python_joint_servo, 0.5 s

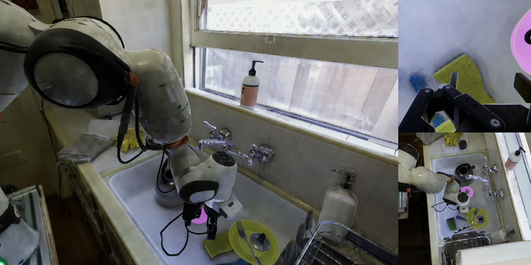R joints -35 52 11 -112 -7 161 23, 523 -202 -99, 1 12 -99, 70 70 9, 79. Camera 173 -534 559, 58 67 -47, 76 -65 1
arm.servo_j([-0.619, 0.905, 0.196, -1.959, -0.130, 2.817, 0.404])
arm.gripper.move(0.079)

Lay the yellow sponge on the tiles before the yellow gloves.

arm.servo_j([-0.621, 0.988, 0.158, -1.830, -0.360, 2.755, 0.058])
arm.gripper.move(0.088)
